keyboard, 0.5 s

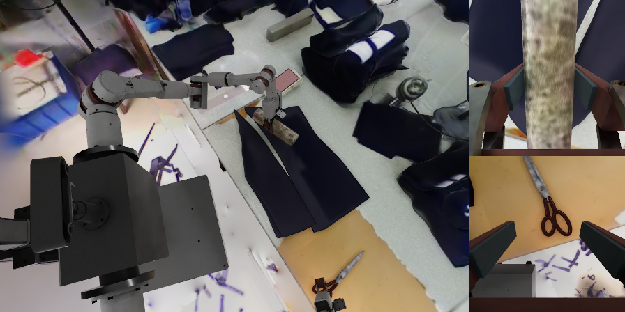R 323 967 -187, 37 93 10, 25 0 -97, 78. L 179 997 474, 20 96 -18, -62 -2 -78, 51. Base. Camera 1093, 0 95 32, 100 0 0

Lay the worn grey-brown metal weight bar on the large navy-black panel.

L> d84 f15 s65 e12 x42
